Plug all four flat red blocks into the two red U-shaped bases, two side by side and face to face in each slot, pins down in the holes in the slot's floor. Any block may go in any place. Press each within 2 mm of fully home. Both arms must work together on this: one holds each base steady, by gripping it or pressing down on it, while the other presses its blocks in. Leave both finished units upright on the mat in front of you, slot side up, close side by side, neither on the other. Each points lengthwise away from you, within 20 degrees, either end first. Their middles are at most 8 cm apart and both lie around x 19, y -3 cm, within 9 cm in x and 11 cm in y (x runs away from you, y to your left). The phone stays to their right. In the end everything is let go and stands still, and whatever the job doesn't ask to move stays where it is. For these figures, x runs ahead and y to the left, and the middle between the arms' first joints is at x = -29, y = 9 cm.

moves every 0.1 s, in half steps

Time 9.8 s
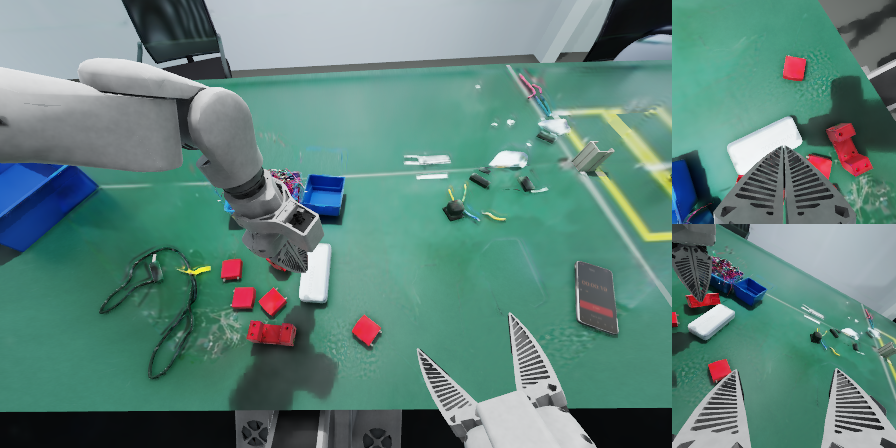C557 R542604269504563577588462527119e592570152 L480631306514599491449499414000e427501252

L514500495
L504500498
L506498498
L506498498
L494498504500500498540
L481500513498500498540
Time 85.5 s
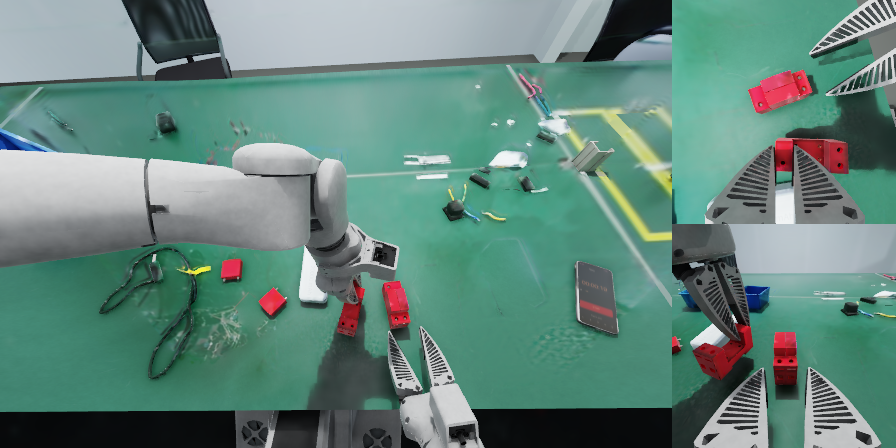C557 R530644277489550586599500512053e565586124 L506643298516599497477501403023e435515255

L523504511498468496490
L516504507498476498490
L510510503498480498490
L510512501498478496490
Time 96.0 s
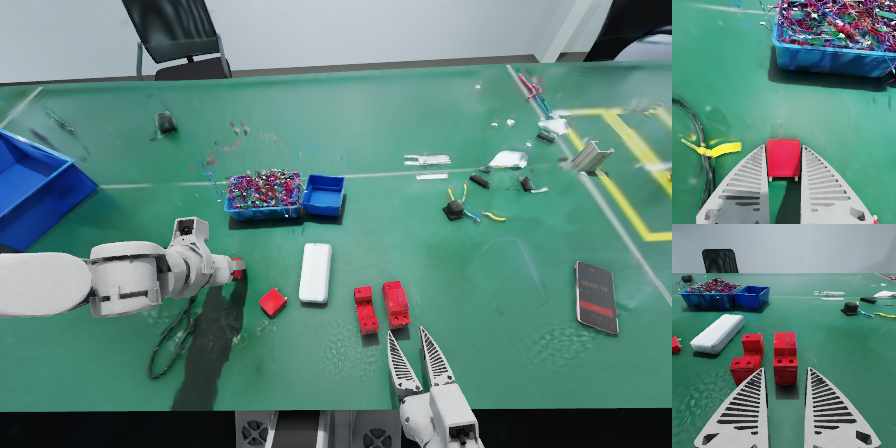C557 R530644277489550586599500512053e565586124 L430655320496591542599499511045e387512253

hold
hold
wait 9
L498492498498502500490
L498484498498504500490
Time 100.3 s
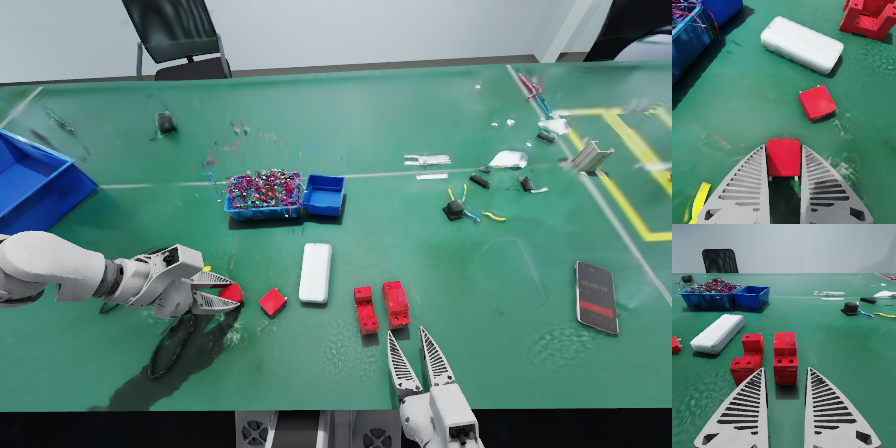C557 R530644277489550586599500512053e565586124 L434654301539591516542498409045e371508242

L500508500
L502508502
L502504504502500500514
L502500504502500500510e492508498
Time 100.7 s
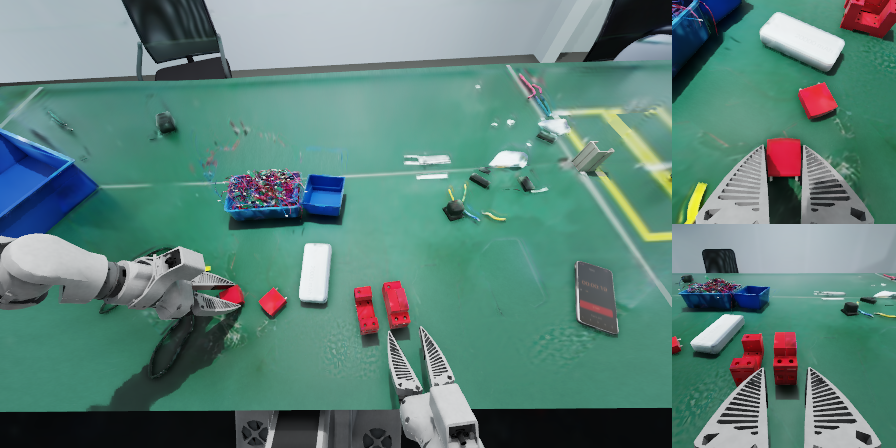C557 R530644277489550586599500512053e565586124 L434655301539591516542499409051e371509242

L502498504502500500507e492506496
L498504496
L498504496
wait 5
L500474500
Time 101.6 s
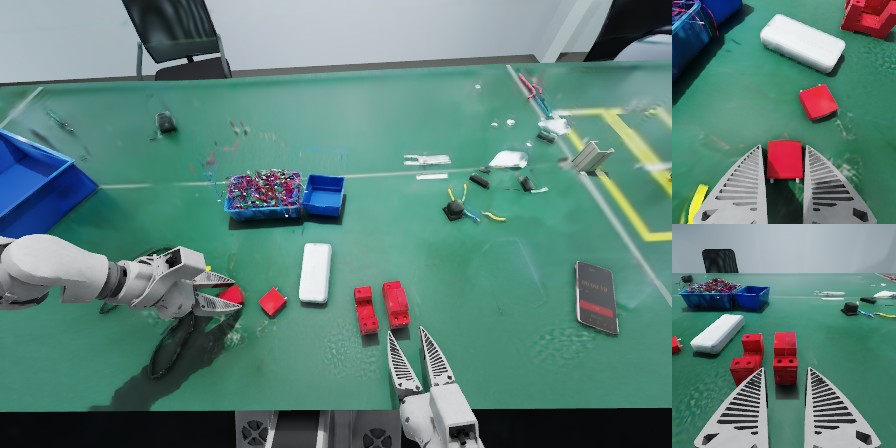C557 R530644277489550586599500512053e565586124 L434654301539591517542499409054e371509242

L500448500
L502448502496500508525
L502464504491500515525
L506478504487500525514e568468532
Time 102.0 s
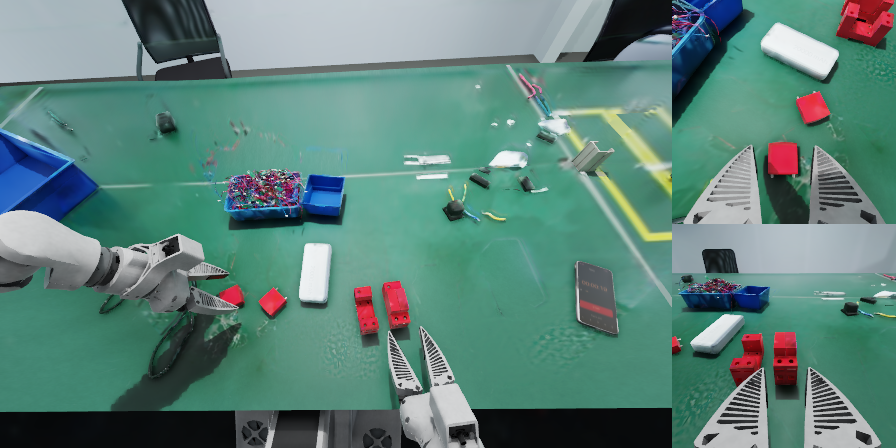C557 R530644277489550586599500512053e565586124 L435646301532594513542498409078e375503242

L502486506486500533500e590472541
L502498502484500535500
L504502502484500535500
L508504502484502535500
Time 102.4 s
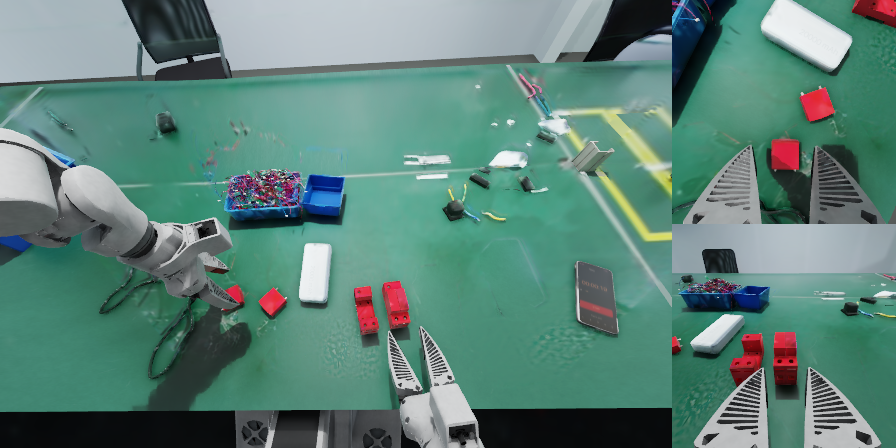C557 R530644277489550586599500512053e565586124 L435645302509600503543499410078e395499250

L510504501486502533500
L510504501491500520500
L510502499489500523500
L508500500485498529500
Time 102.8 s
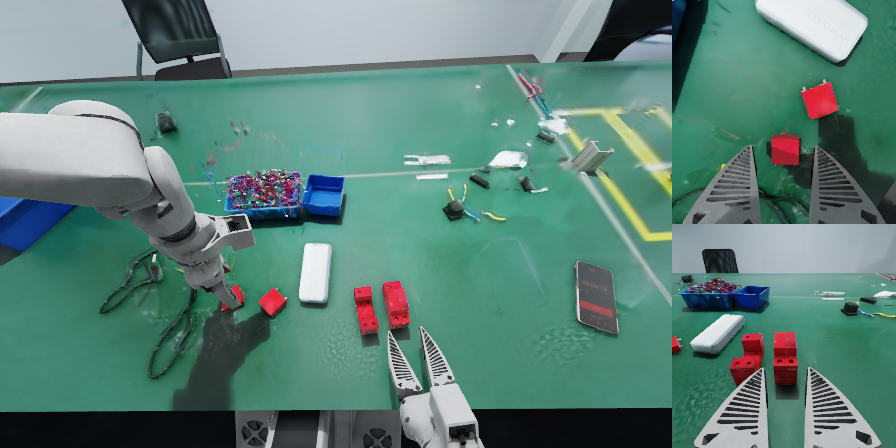C557 R530644277489550586599500512053e565586124 L436645303491599494544499410078e416503254

L512504503487500529500
L510510501489502523500
L506508498495502512500
L508504498
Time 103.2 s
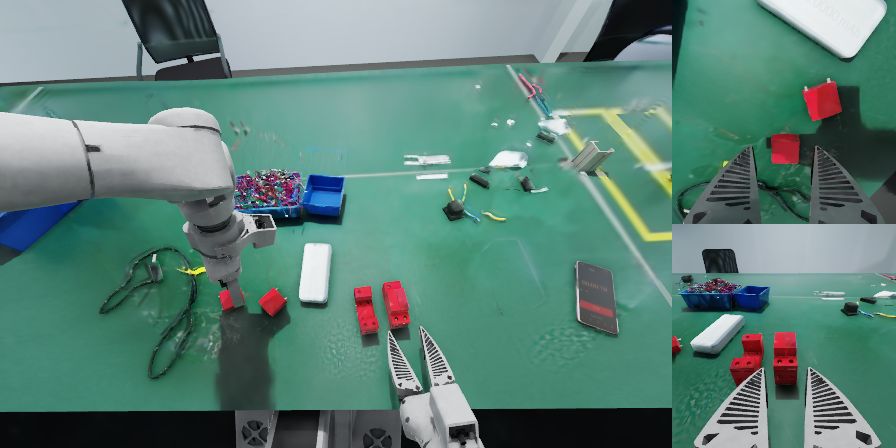C557 R530644277489550586599500512053e565586124 L437646303478597489543499410078e433511255

hold
L504500500
hold
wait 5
L500504496500498500481
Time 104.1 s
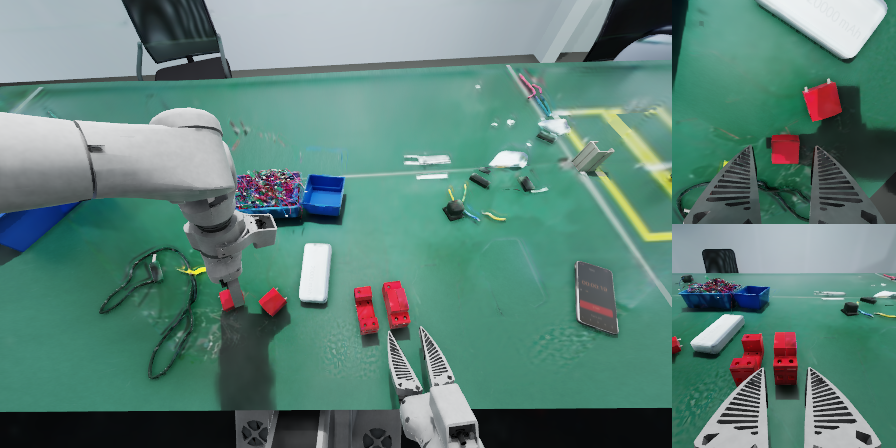C557 R530644277489550586599500512053e565586124 L437646303478597489543499410073e433511255

L498508492500498500481
L496514494500498500492
L496518494
L498524498e514512499
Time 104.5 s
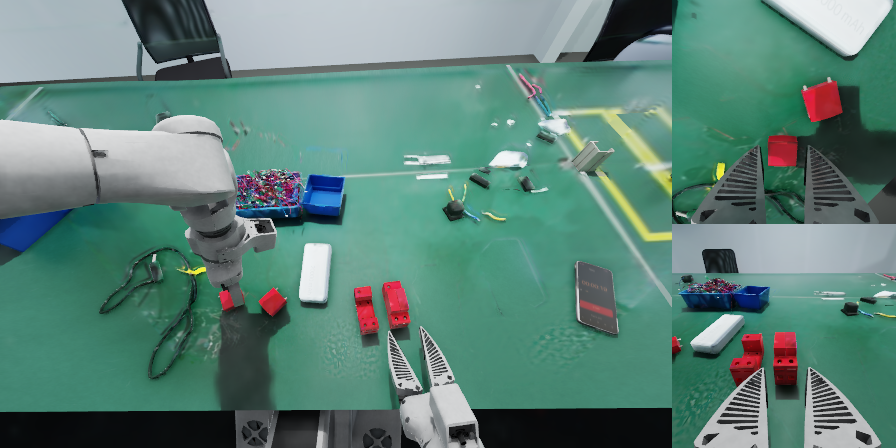C557 R530644277489550586599500512053e565586124 L436649301478597488545499411059e433512255

L500526500e518514499
L504522508
L502516506
L500514504
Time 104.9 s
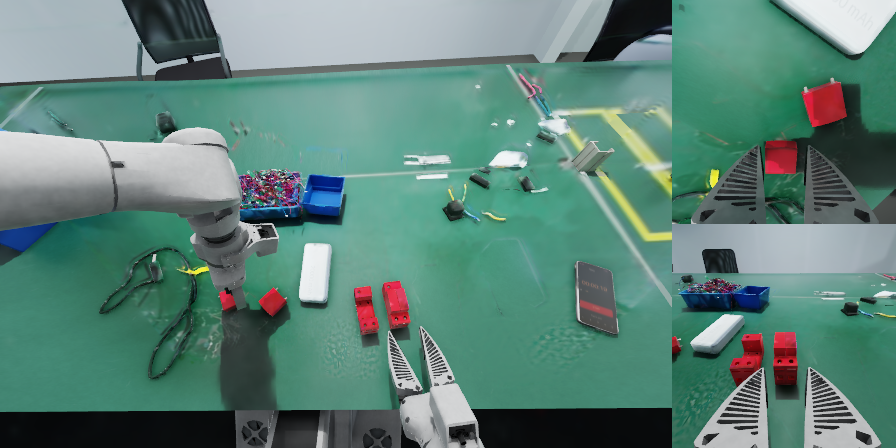C557 R530644277489550586599500512053e565586124 L437653301479597488545499411059e435515255

L498512504
L498512504
L500514504
L500510504e514506497
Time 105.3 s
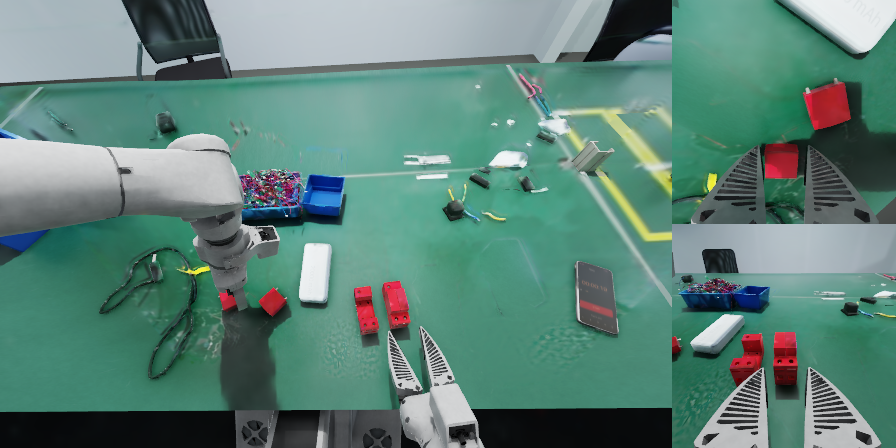C557 R530644277489550586599500512053e565586124 L436655301478597488545499411059e435516255

L500508504e514504495
L504504508
L502504504500502500480
L500502504500502500480
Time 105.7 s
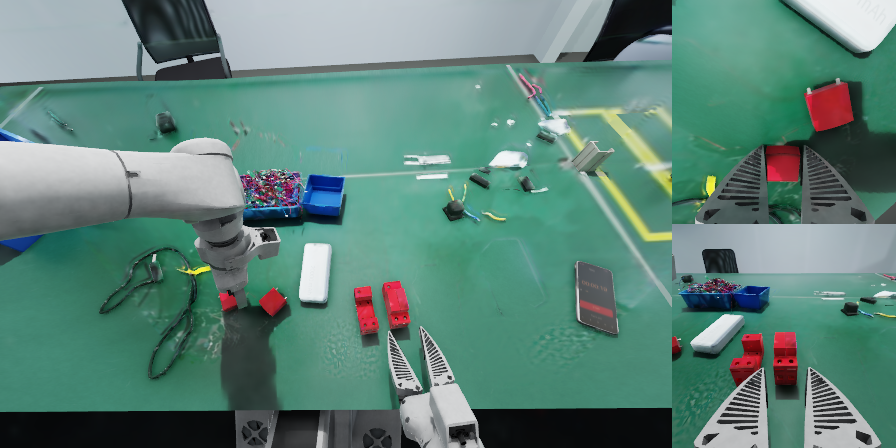C557 R530644277489550586599500512053e565586124 L437656301478597488545499410047e437517255

L500502504500500500490
L500502504502500500494
L500502504502502500494
L500502504500502500494
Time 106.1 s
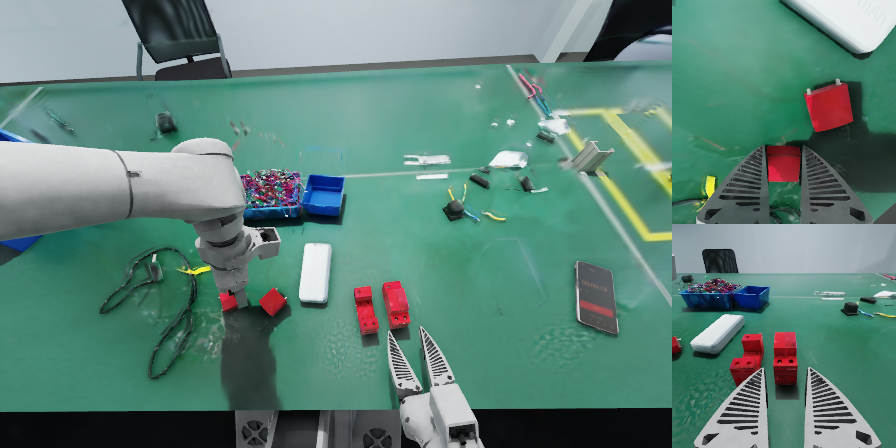C557 R530644277489550586599500512053e565586124 L437656301478597488545499411045e437517255

L500502504500502500504
hold
hold
hold
L500488502502502496490
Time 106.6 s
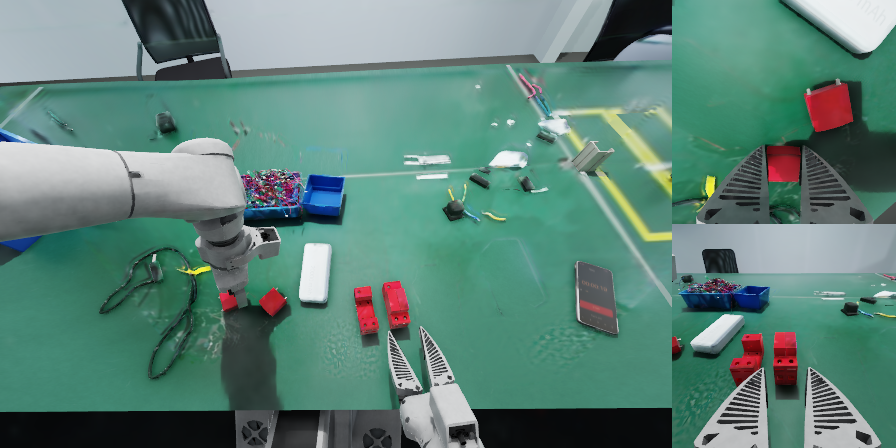C557 R530644277489550586599500512053e565586124 L437656301478597488544498410045e436516255

L502476502
L512448501501500486490
L524430499501500476490
L540416500502500466490
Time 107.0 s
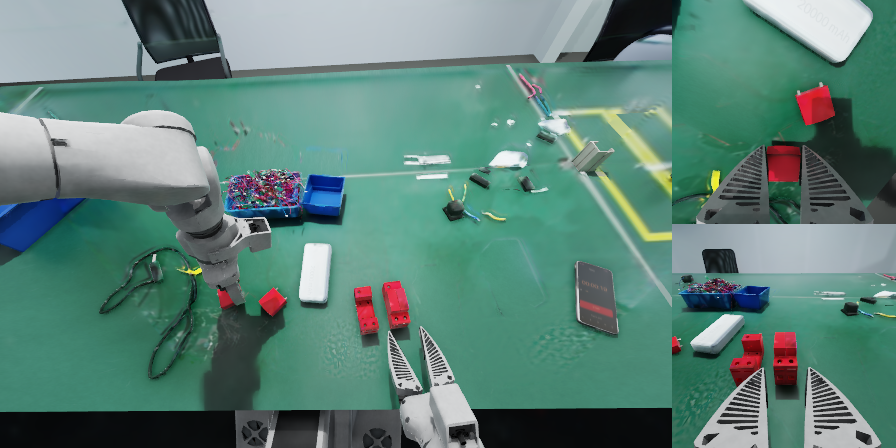C557 R530644277489550586599500512053e565586124 L440646301490599489543494410045e428506254

L558410497504500462490
L572416496504500460490
L578426496506500460490e403458481
L578452494504500462490e405484489
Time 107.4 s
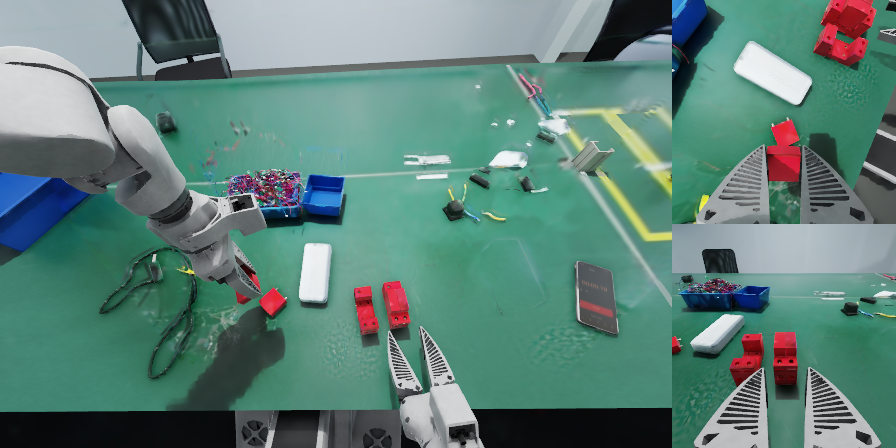C557 R530644277489550586599500512053e565586124 L455632299517598491539485409045e411495250

L570476492504500464490
L544492494503500476490
L550494491503500476490
L568496492504502468490
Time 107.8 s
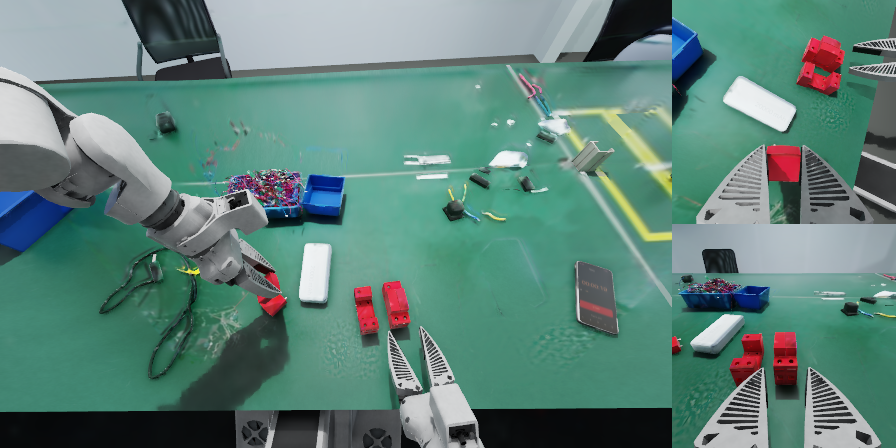C557 R530644277489550586599500512053e565586124 L467629299536593494536480409045e399496249

L552498491503502476490
L550500491503500476490
L566498493504500470490e444544505
L550500491503500476490e454540504
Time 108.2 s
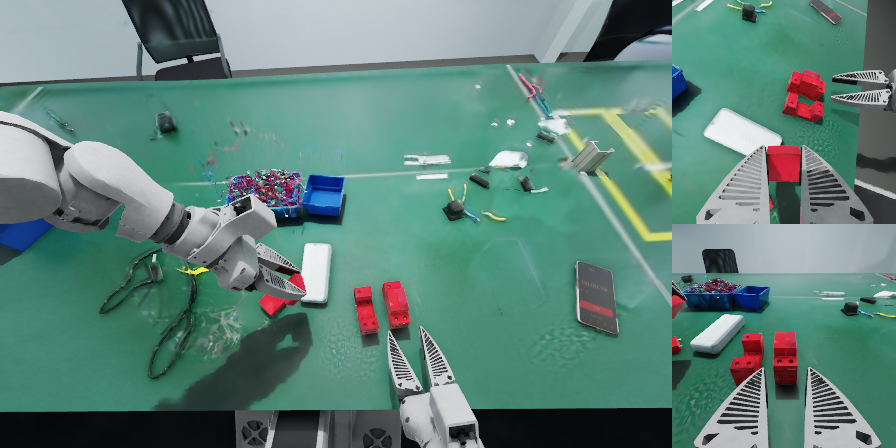C557 R530644277489550586599500512053e565586124 L479629297553585496531477408045e390502250

L544506490501500476490
L562502491504502470490
L550500491503500476490
L550500489503500476490
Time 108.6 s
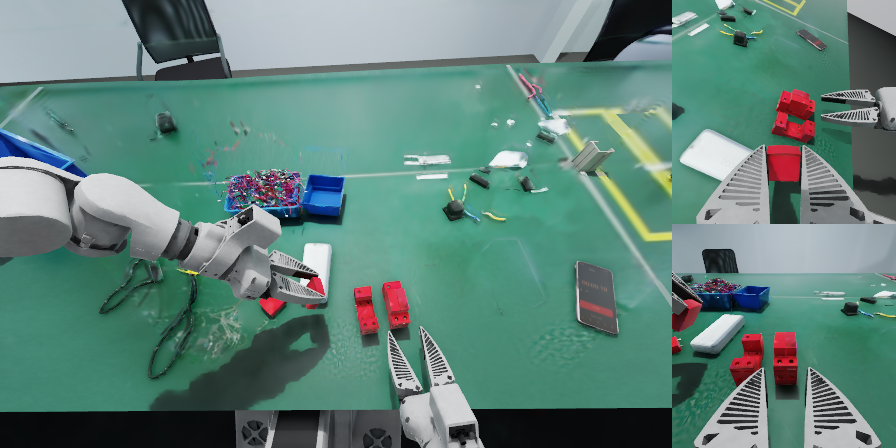C557 R530644277489550586599500512053e565586124 L489629296566575498527474407045e385510251

L566498491506500470490
L550500491505500478490e474554505
L550500489503500476490e476560505
L555506487503500472490
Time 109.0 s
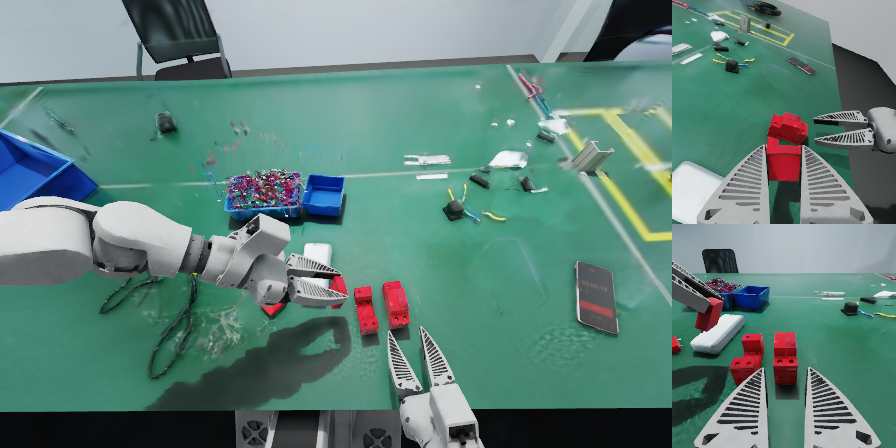C557 R530644277489550586599500512053e565586124 L500628295579561500522473406045e381520252

L545506488503500478490
L540502492503500478490
L538500496505500476490
L534504494505500478490
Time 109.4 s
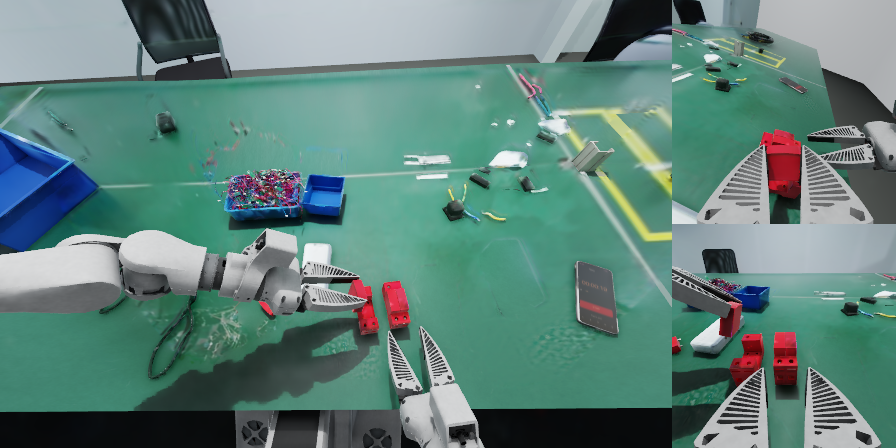C557 R530644277489550586599500512053e565586124 L509628294588548502518472406045e380530253

L522502495503500486490
L516506495503500484490e496548498
L516508497503500482490e496558498
L510518495501500484490
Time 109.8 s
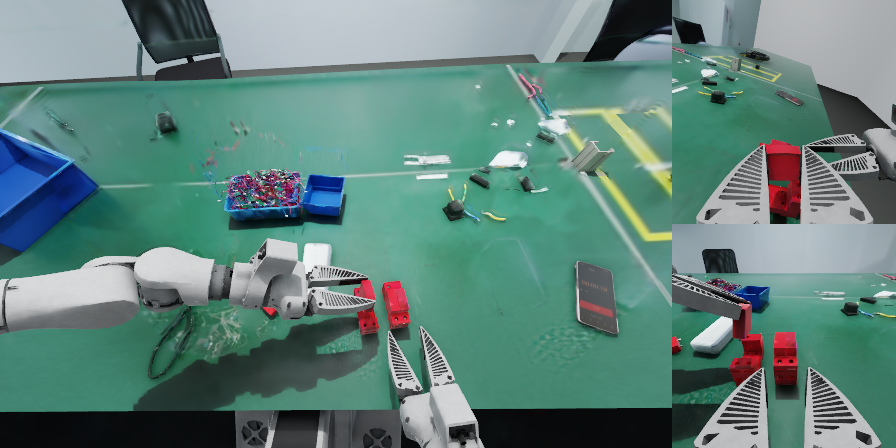C557 R530644277489550586599500512053e565586124 L512629293593537504515473405045e380539254

L510514495501500486490
L510508495501500488490
L506508496503500488490
L504510498503500488490
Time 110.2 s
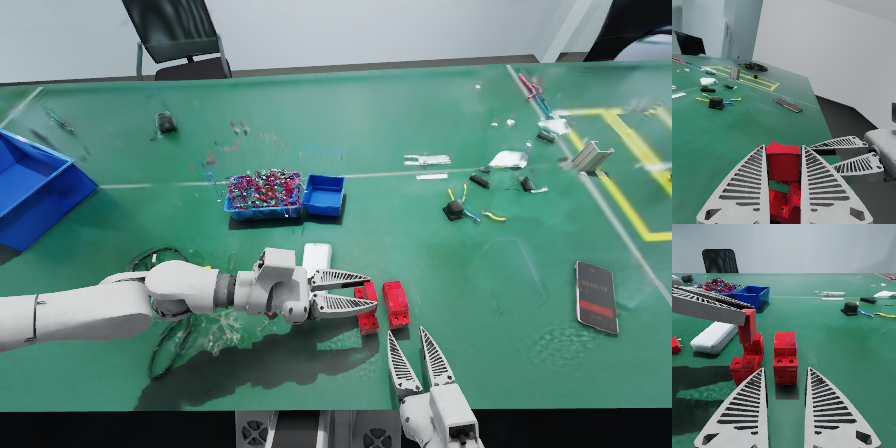C557 R530644277489550586599500512053e565586124 L514631293596529505513473405045e381547253

L504512496503500488490
L504508496503500490490
L502504496
hold
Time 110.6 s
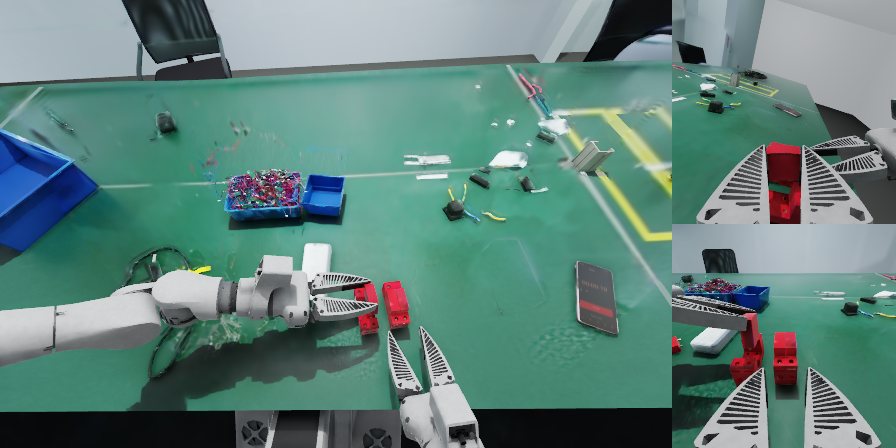C557 R530644277489550586599500512053e565586124 L514633293597524506512473404045e382552253

hold
hold
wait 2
R488496499500500500526
R478492499500500500526
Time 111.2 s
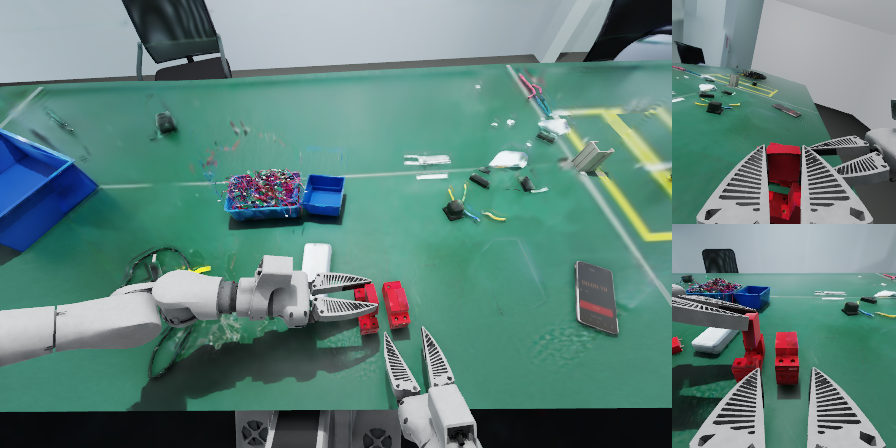C557 R528644277489550586599501512070e564586124 L514632293597524506512474404045e382552253

R472492501500500500515
R474494503
R478496503
R480496503
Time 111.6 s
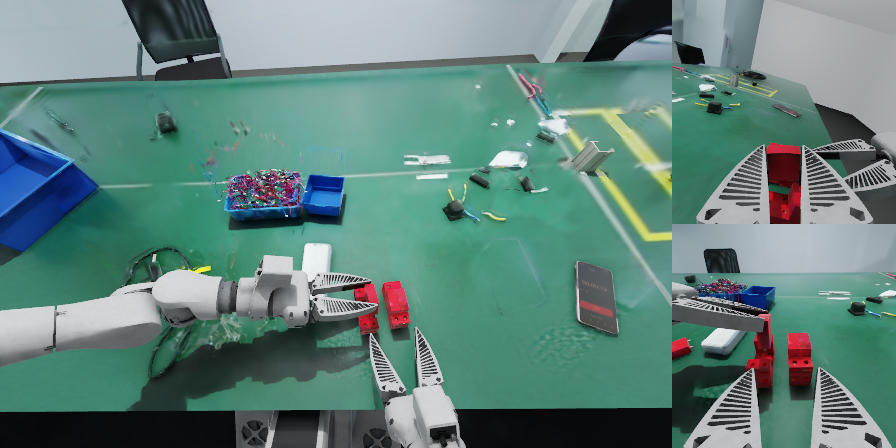C557 R523643277489550586599501512079e564588125 L514632293597524506512474404045e382552253

R482498501
R488498503
R490498503
R488496503
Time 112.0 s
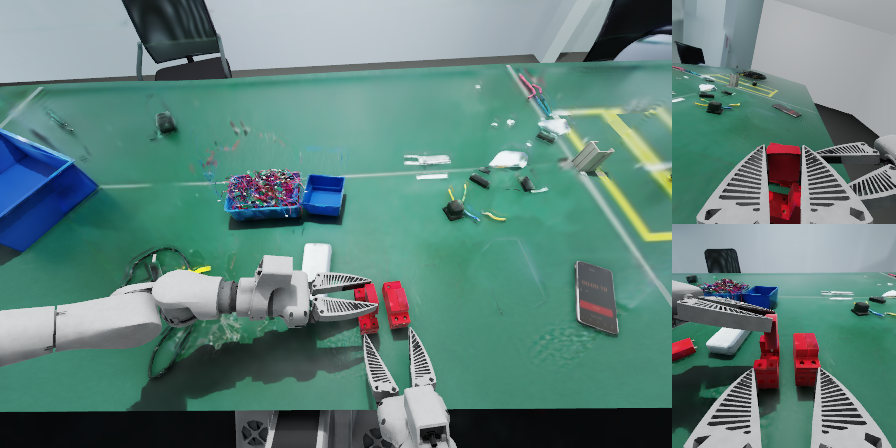C557 R521643277489550586599501512079e563590126 L514632293597524506512474404045e382552253

R486496501
R488498503
R490498503
R490498503
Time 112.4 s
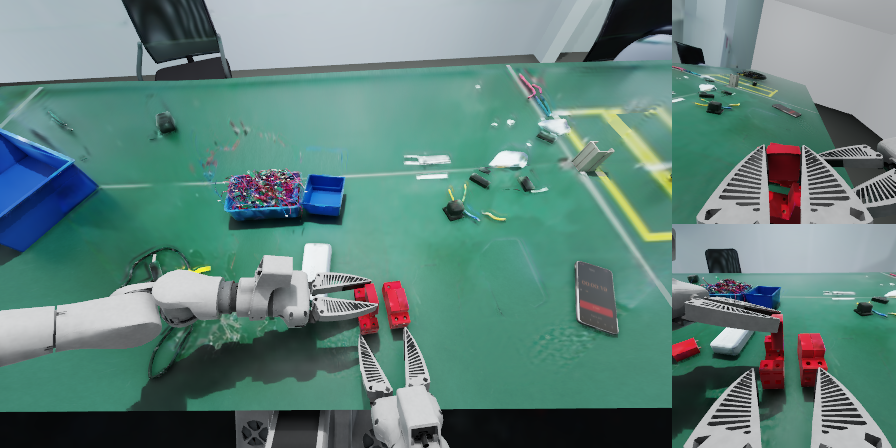C557 R518643277489550586599501512079e562591126 L514632293597524506512474404045e382552253

R490498501
R492498502
R494498502
R494496502
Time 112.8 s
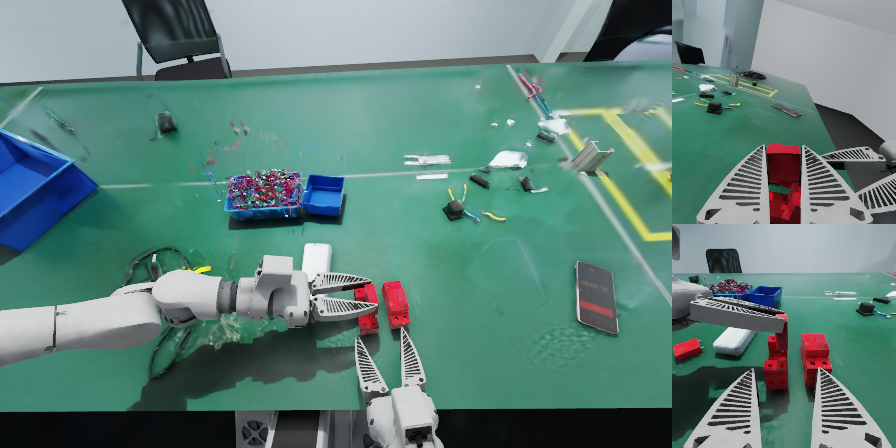C557 R517643277489550586599501512079e562591127 L514632293597524506512474404045e382552253

R494498500
R496498500
R496498502
R494498502
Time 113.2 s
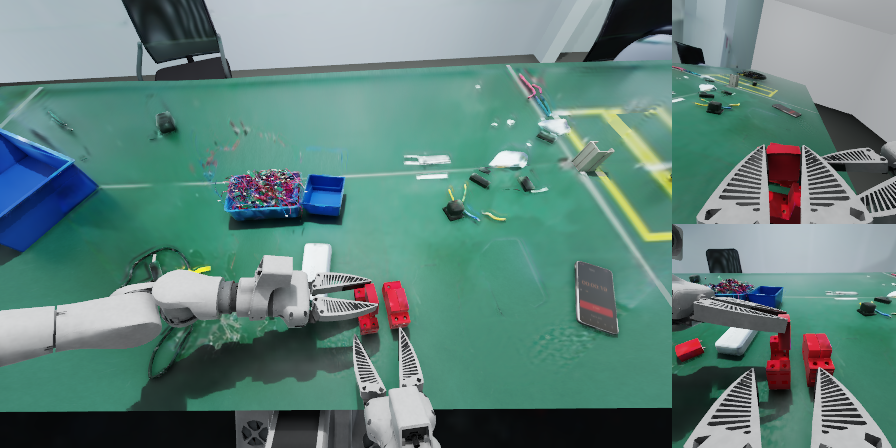C557 R516643277489550586599501512079e561592127 L514632293597524506512474404045e382552253

R494498502
R494498502
R494498500
R494498500
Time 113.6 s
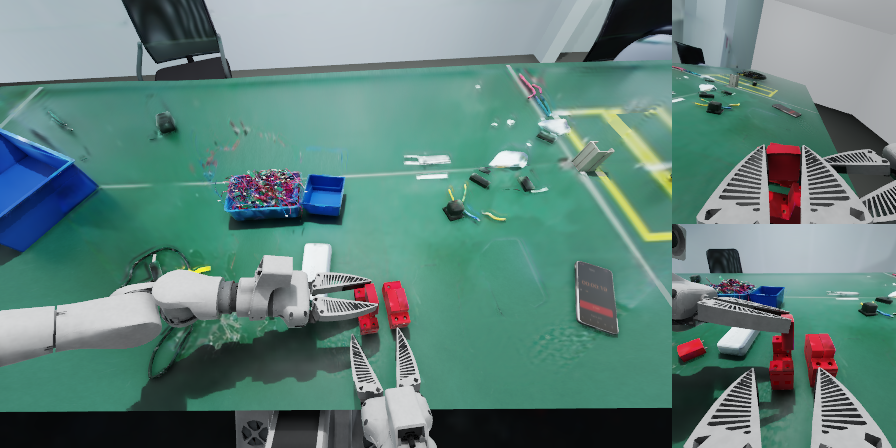C557 R515643277489550586599501512079e561592127 L514632293597524506512474404045e382552253

R494498502
R494498502
R498498502
hold
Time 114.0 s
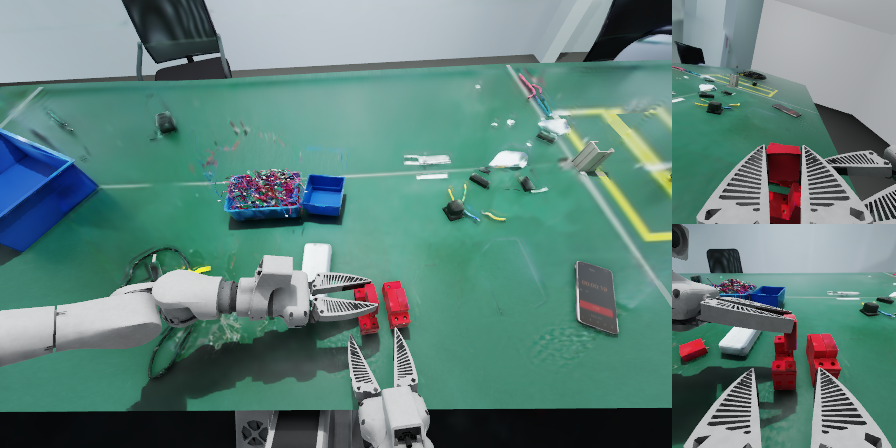C557 R514643277489550586599501512079e561593128 L514632293597524506512474404045e382552253

hold
hold
R496504508500498500476
R495508512500498500476
R493514512500498500489
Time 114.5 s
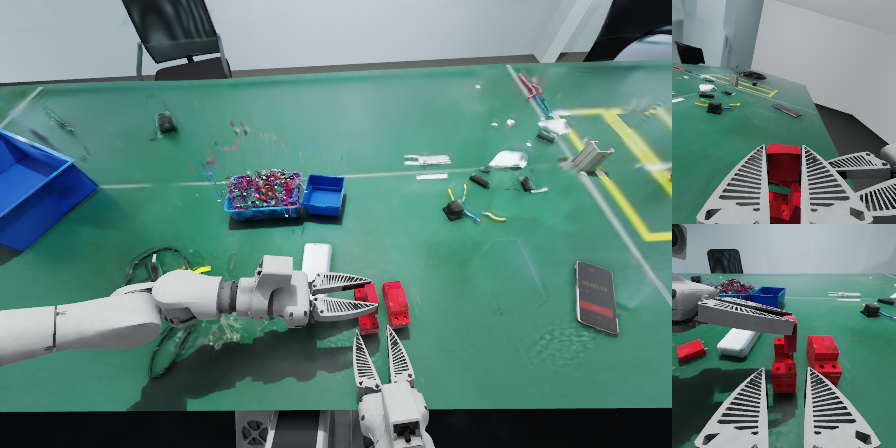C557 R513644278489550586599500513053e561594129 L514632293597524506512474404045e382552253

R495514510
R497512512
R497510510
R497510510
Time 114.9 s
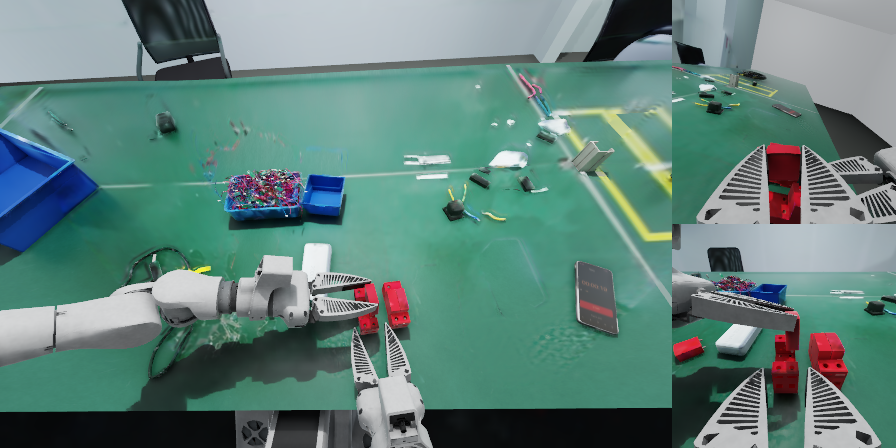C557 R513647280488550586599500513054e560596131 L514632293597524506512474404045e382552253

R498510508
R498508508
R496508506
R496506506
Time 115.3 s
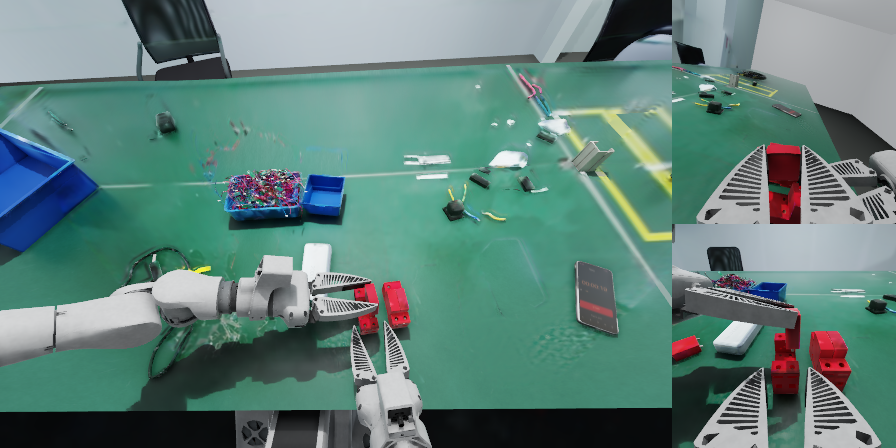C557 R513648281489550586599500513054e560597132 L514632293597524506512474404045e382552253

R498506506
R498504506
R498504504
R496506504
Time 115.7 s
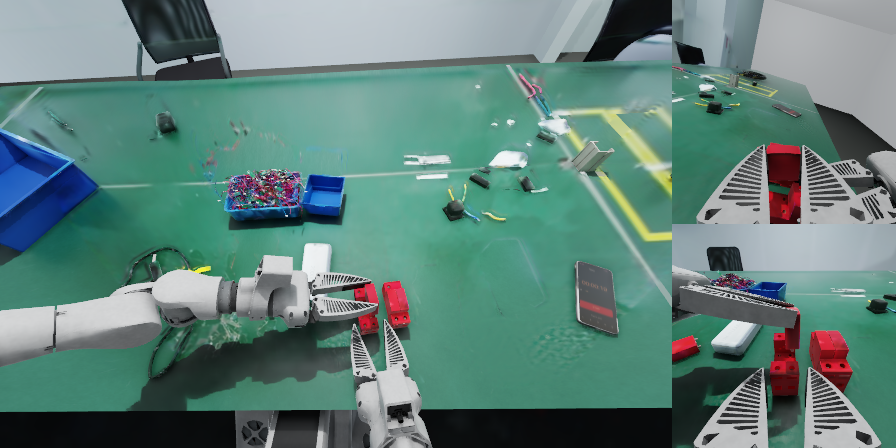C557 R513649282489550586599500513054e559598133 L514632293597524506512474404045e382552253

R496506504
R498504504
R498504504
R496506504
